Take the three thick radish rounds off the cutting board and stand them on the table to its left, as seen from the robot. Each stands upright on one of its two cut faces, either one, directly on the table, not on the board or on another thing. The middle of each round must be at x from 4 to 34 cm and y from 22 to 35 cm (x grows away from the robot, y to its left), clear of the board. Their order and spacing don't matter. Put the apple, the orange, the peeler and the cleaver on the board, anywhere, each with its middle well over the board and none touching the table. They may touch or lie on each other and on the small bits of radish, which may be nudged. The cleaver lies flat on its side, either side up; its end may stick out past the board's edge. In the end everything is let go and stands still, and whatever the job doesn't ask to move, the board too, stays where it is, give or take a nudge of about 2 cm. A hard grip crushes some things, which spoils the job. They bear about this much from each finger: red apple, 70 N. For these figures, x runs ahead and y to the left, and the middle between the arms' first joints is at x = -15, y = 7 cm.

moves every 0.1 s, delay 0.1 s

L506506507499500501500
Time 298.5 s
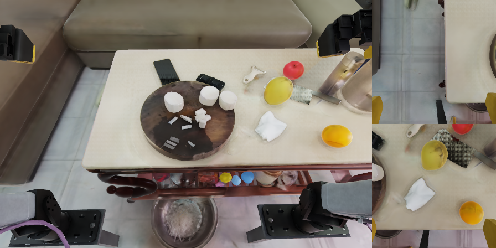C555 R587564340498588548600501502093 L409565335500589546600498503093

L511513514498500501500
L525520519496502501500
L535525523495503500500
L548528525495506500500
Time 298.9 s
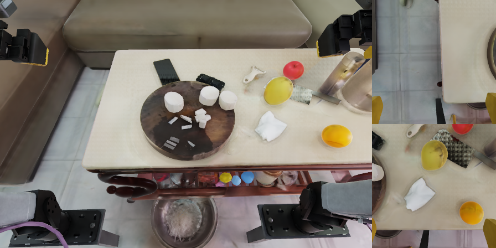C555 R587564340498588548600501502093 L415569338502590543600499499093

L556530526495507500500
L562529528496507500500
L565527530497507500500
L566529528498506500500
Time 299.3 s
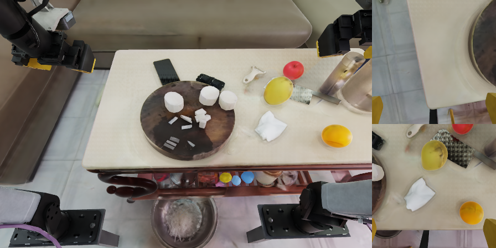C555 R587564340498588548600501502093 L438580346508594533599498483093

L566530527498506501500
L567529525499506501500
L567529525500505501500
L569525525502504500500
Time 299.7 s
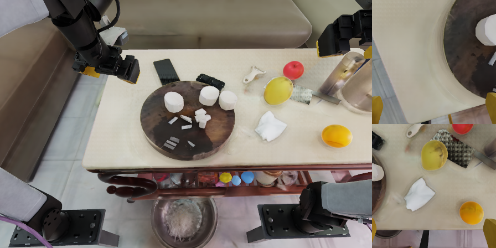C555 R587564340498588548600501502093 L458592350509596525596498473093

L569524524503504500500
L564521522503503500500
L559521519504502499500
L540520512501501500500
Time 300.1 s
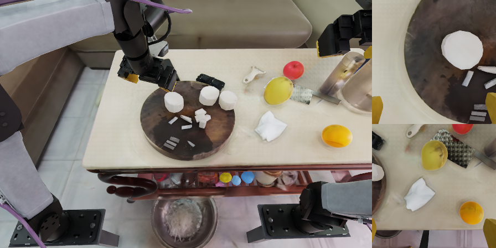C555 R587564340498588548600501502093 L480603355510597523594499465093

L525520505499501501500
L512511504
L507503504
L506498504
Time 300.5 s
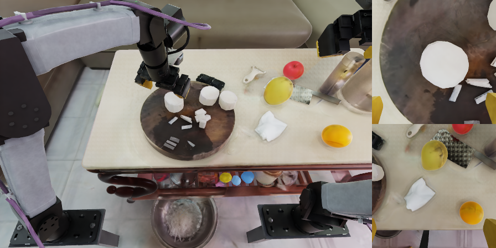C555 R587564340498588548600501502093 L487610356509597520593499463093

L506497504
L505497503
L505497503
L504498503
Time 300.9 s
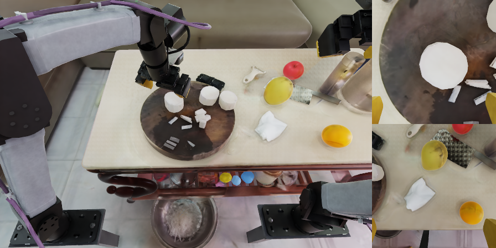C555 R587564340498588548600501502093 L488609356509597521593499463093

L502500502
hold
hold
hold
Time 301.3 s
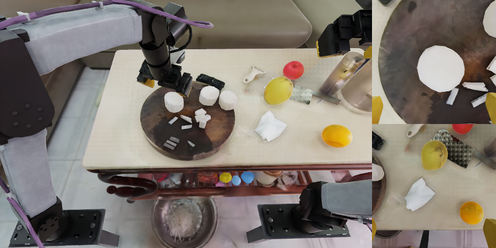C555 R587564340498588548600501502093 L489609357510597522593499463093

hold
hold
L507511503501499499500
L514522506503499498500
L515534508
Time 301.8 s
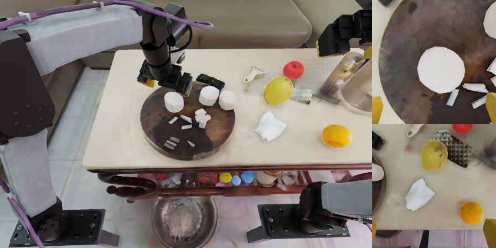C555 R587564340498588548600501502093 L489610358510597523593499464093

L511543507
L504544506499500501500
L501541507
L498529503499500501500
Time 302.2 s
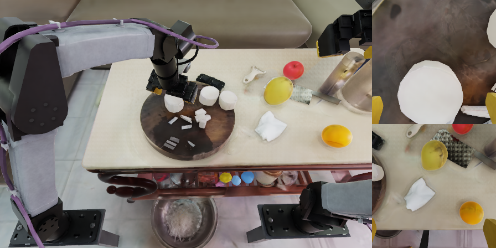C555 R587564340498588548600501502093 L493621360510597524593499463093

L495520500498500501500
L494512498
L493510498
L493510497
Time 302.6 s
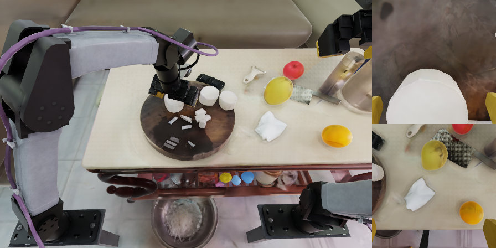C555 R587564340498588548600501502093 L494625361510596524593499463093

L493510496
L493510496498500502500
L493510496497500502500
L494508496
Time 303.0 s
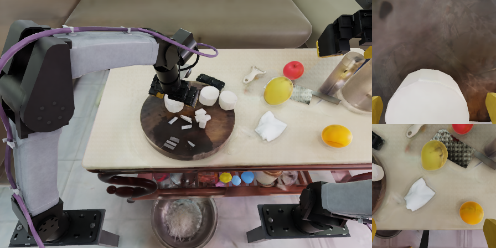C555 R587564340498588548600501502093 L494626360510597523593499463093

L497504498
L497503498
L498502499
L498502499
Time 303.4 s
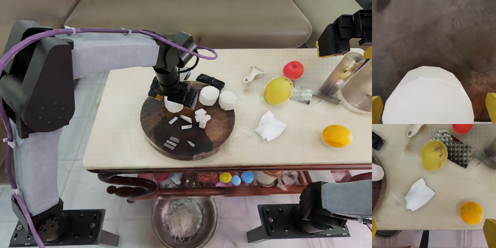C555 R587564340498588548600501502093 L493627359509597523593500463093

hold
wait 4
L500500499500501500460
L500500499500501500460
L500500499500500500460
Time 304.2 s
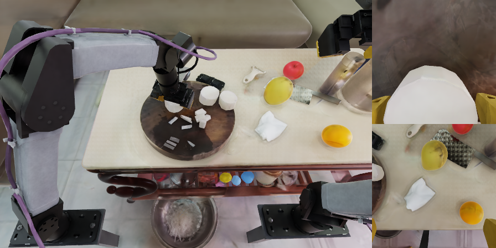C555 R587564340498588548600501502093 L493627360509597522593500463069

L501499499500500500460
L501499500500500500460
L501499500500500500460
L497487496499501500490
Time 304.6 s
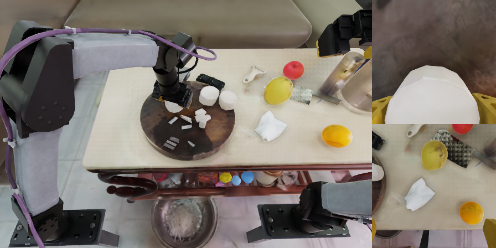C555 R587564340498588548600501502093 L493627360509597522593500463065

L493475493497501501490
L488464495498502500490
L484454497
L480452511505503495490
L479450523510503491490
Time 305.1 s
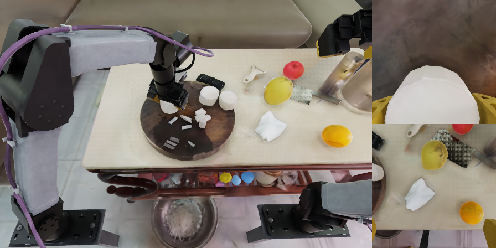C555 R587564340498588548600501502093 L488626358505599516593502462065

L466453530512504491490
L454461531511504493490
L445477535508504495490
L442489539507504496490
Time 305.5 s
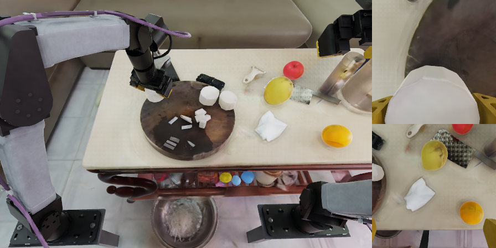C555 R587564340498588548600501502093 L474619366508598520593500463065

L447498540507504496490
L453508539507504497490
L467522533506504498490
L477534528504504499490
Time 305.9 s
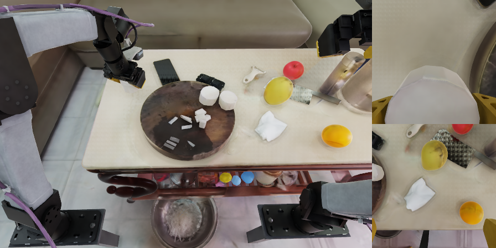C555 R587564340498588548600501502093 L452621377509597522594500465065

L489537520504503499490
L497534516504502498490
L502521511504501498490
L504509509504501498490
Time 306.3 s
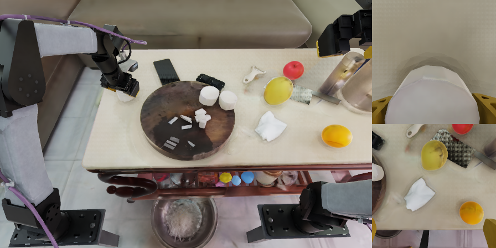C555 R587564340498588548600501502093 L446636379507598519593500464065

L506501508504501498490
L505501508504501498490
L505500507504501498490
L505500507504501498490
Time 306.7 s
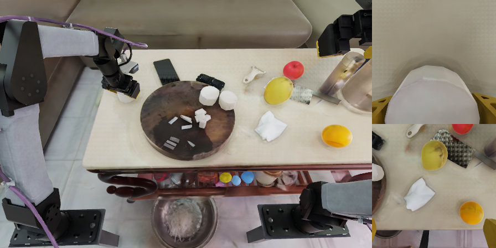C555 R587564340498588548600501502093 L446637379507598519593501464065

L505500507504501498490
L505500507503501498490
L505500507503501498490
L505500507504501498490
L504500507503500498490
L503500505
L502500503
L502500502
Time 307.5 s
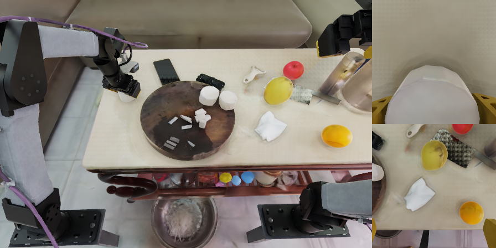C555 R587564340498588548600501502093 L446637380508597522593500463065

L502500502
L501500502
L501500502
L501500502
L501500502
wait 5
L501500501501500499529
L501499501501500499529
L501486495499501500525
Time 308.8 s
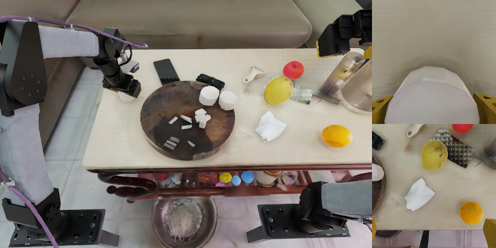C555 R587564340498588548600501502093 L447637381509597523593500463080

L500471485495503501500
L502452484496505501500
L506435485498507500500
L515431485502511499500
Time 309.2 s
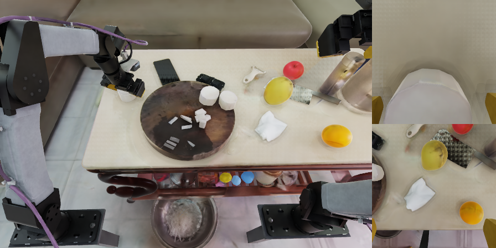C555 R587564340498588548600501502093 L448633382511597520593497463092

L523430482504515499500
L540443476503521499500
L553456473502524500500
L566465468501526499500
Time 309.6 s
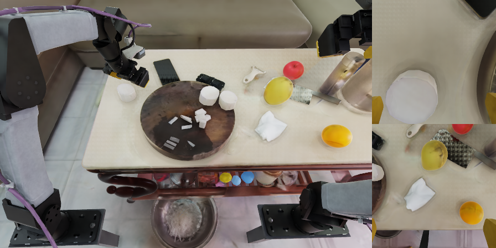C555 R587564340498588548600501502093 L457622381516596523587497452092

L572467466501527499500
L575468467502528498500
L574473468503528498500
L570483467502528499500
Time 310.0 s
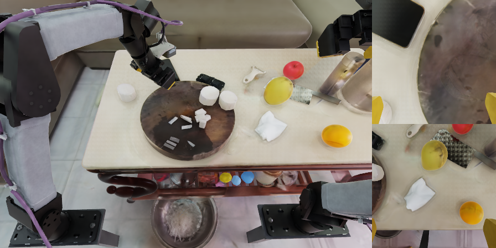C555 R587564340498588548600501502093 L483614374527594522571496430092

L567491465500527500500
L560491470501524500500
L553488475503522499500
L536491484503515500500
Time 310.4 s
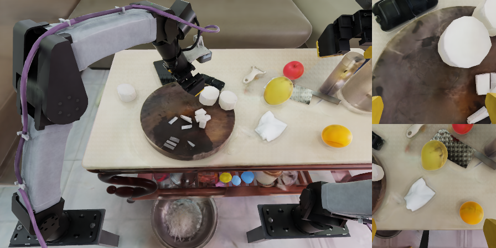C555 R587564340498588548600501502093 L511612366537591517548497412092

L522496491503509501500
L507498494502505503500
L499497495501503503500
L498492496502503502500
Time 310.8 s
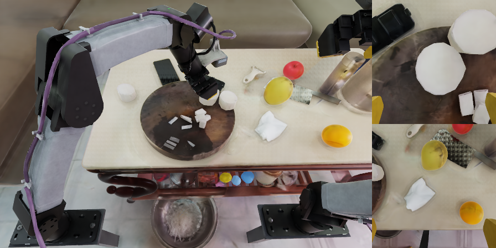C555 R587564340498588548600501502093 L517613365539591515543497410092

L498490496502503502500
L498490496502503502500
L498490496502503502500
L497491496502502502500
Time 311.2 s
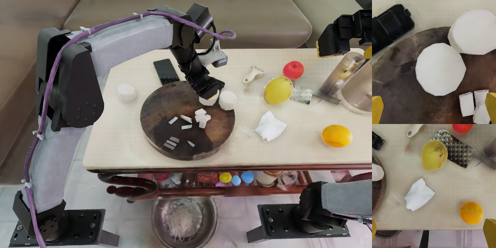C555 R587564340498588548600501502093 L517613365539591516542498409092

L496494495
L495495496
L495494498
L496494499
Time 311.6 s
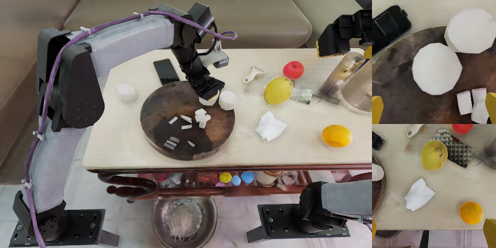C555 R587564340498588548600501502093 L518612364538591515540498408092

L497493500
L498493500
L499493500
L499493500
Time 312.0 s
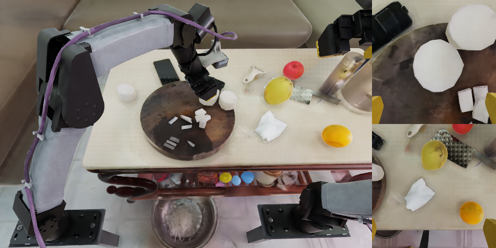C555 R587564340498588548600501502093 L517612364537592516541499409092

L499496500
hold
L500503500
L500504500
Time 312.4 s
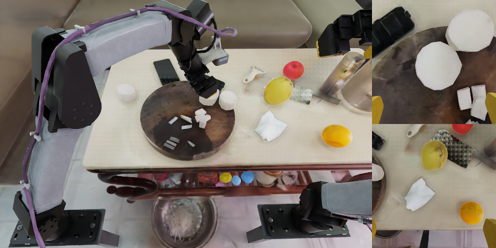C555 R587564340498588548600501502093 L517610364538591517541500409092

L500504500
L500504500
L500504500
L500504500
L500503500
L500503500
L500503500
L500503500
L500502500
L508511503
L515522506502499499500
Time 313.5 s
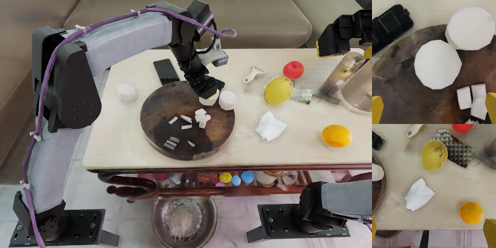C555 R587564340498588548600501502093 L516611364537591516541500409092

L520532508
L524541509
L523544511500499499500
L521542512
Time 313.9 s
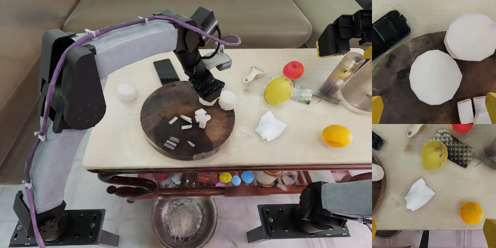C555 R587564340498588548600501502093 L521616364538591518540501408092

L514533509500499500500
L509526504499500500500
L507516503
L506513503
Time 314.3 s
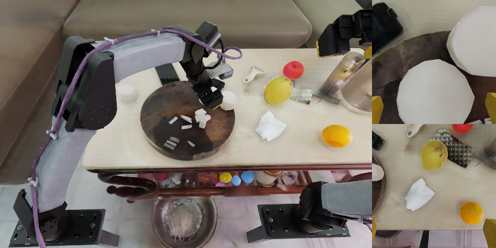C555 R587564340498588548600501502093 L523624365537591516540500408092

L506514502
L505514502
L505514501
L505514501
L504513501
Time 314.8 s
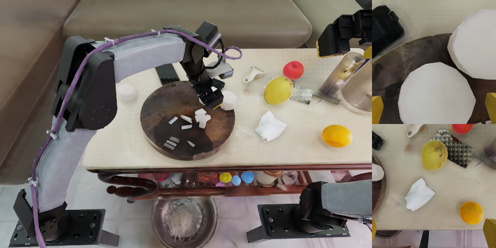C555 R587564340498588548600501502093 L523624366538591517540500408092

L503511500
L502505500
hold
L501498500
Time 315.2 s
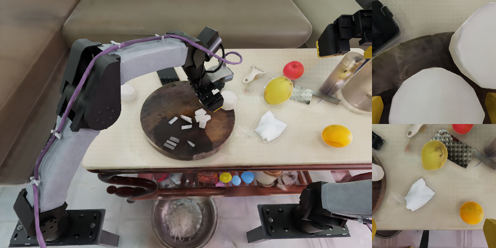C555 R587564340498588548600501502093 L524628366537591516540500408092

L501498500
L501498500
L501498500
L501498500
L501498500
L501498500
hold
L500498500
L500498500500500500460
L500498500500500500460
L500498500500500500460
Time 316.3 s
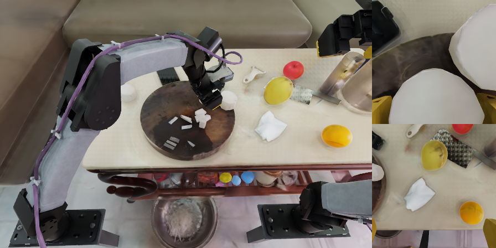C555 R587564340498588548600501502093 L524628366537591516540499409069

L500498500500500500460
L500498500500500500460
L500498500500500500460
L496485497499500500490
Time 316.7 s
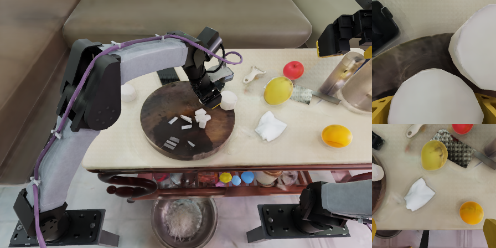C555 R587564340498588548600501502093 L524627366537591516540499409065

L491472494498501500490
L490462495499501499490
L488455498501501496490
L488452506506501492490
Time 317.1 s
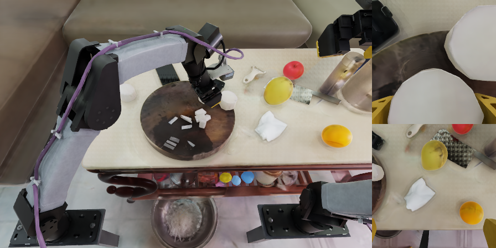C555 R587564340498588548600501502093 L523624365536592514540498408065

L488447512510502489490
L474450512510502490490
L463457510510503492490
L445468500507504496490
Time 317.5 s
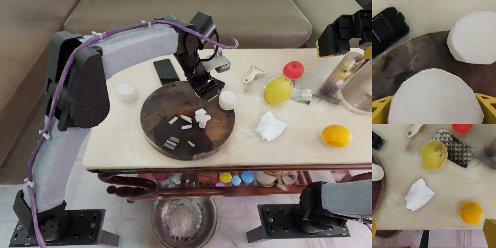C555 R587564340498588548600501502093 L519617366540590516540498409065

L433475493505505498490
L424477487504505499490
L421478485505506499490
L422480485507506498490
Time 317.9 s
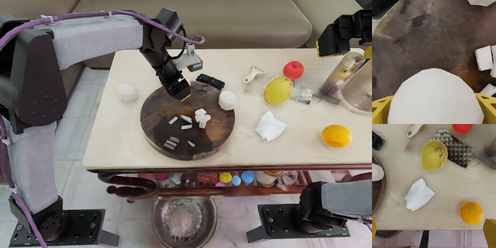C555 R587564340498588548600501502093 L496615363538592513541496409065

L425483485508507497490
L427490484509506497490
L429496484510506496490
L438506485510506497490
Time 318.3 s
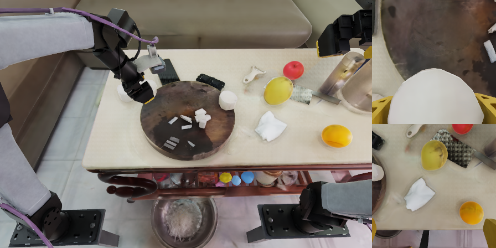C555 R587564340498588548600501502093 L470614358537592515541498409065

L448512488510505497490
L465528492508505498490
L475540494506504499490
L487544495505504499490
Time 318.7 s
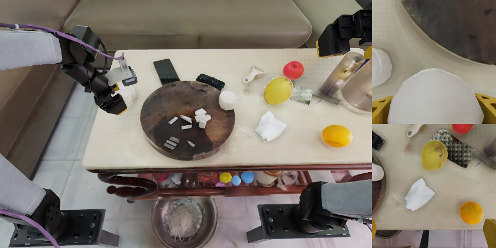C555 R587564340498588548600501502093 L451622354537591517543499410065

L493544496504503499490
L497536495501503499490
L497525492500502499490
L498512495
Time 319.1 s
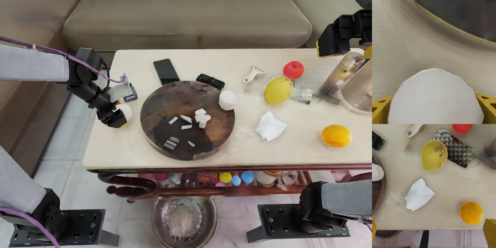C555 R587564340498588548600501502093 L449636352536592515541499409065

L497506495
L497505494
L497505493
L497505492
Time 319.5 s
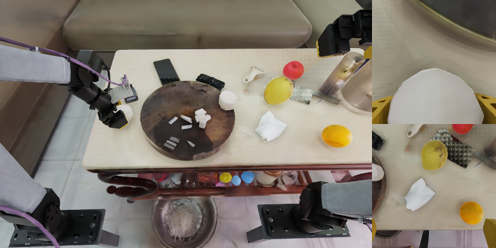C555 R587564340498588548600501502093 L450636352537592517541500409065

L497505491
L498504492
L500500496
L500500496
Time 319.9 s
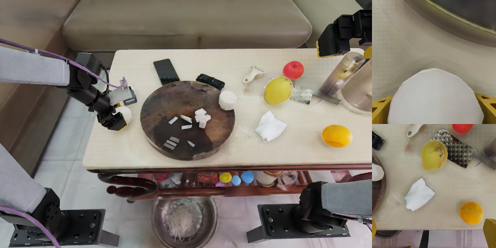C555 R587564340498588548600501502093 L449637351537591516540499408065

L500500497
L500500497
L500500497
L500500497
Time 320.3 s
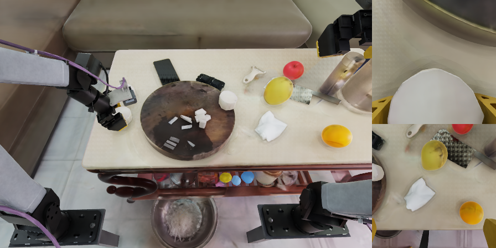C555 R587564340498588548600501502093 L449637351538591517540500408065

L500500497
L500500497
L500500497
L500500498
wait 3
L500500498499499500529
L500499498499499500529
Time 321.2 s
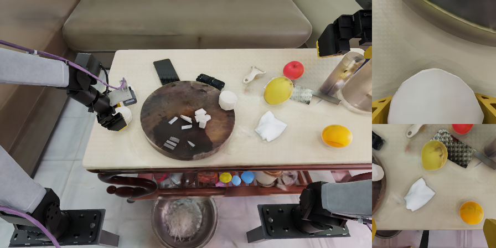C555 R587564340498588548600501502093 L449637351538591517539501408068

L499487494496499501525
L499473493495498501500
L501455498498497502500
L503441506501495502500
